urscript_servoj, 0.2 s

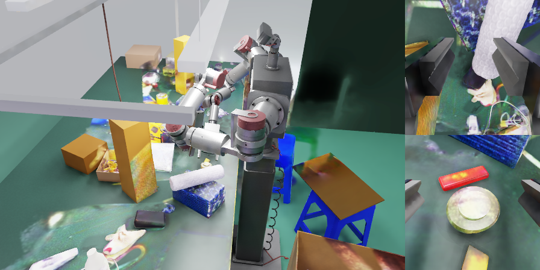R joints 130 -70 -142 -93 69 49 -38, 219 32 70, 3 81 -58, 99 5 12, 82. L joints 2 96 -33 -97 -89 135 19, 284 218 262, 14 24 -96, -68 73 8, 36. Camera 62 1369 1151, 11 -82 -56, -99 -14 0
servoj([2.2693, -1.2139, -2.4701, -1.6172, 1.2002, 0.8550, -0.6551]) # right
rq_move(2) # right
servoj([0.0435, 1.6792, -0.5672, -1.7003, -1.5544, 2.3528, 0.3377]) # left
rq_move(144) # left

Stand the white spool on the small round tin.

servoj([2.2773, -1.2145, -2.4492, -1.6509, 1.1749, 0.8914, -0.6135]) # right
rq_move(1) # right
rq_move(142) # left
